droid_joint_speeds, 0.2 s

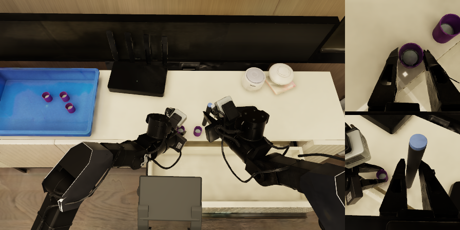R joints 27 98 -65 -31 -2 -13, 496 -110 170, 77 45 -45, 51 -86 1, 14. L joints -44 130 -97 -16 12 15, 499 -30 31, 61 -47 -64, -60 -80 1, 25. Camera 150 1 854, 44 0 -90, 3 -100 2

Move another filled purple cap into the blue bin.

[0.00, 0.00, 0.00, 0.00, 0.00, 0.00, 1.00, -0.01, -0.36, 0.05, 0.33, 0.03, -0.02, 0.81]
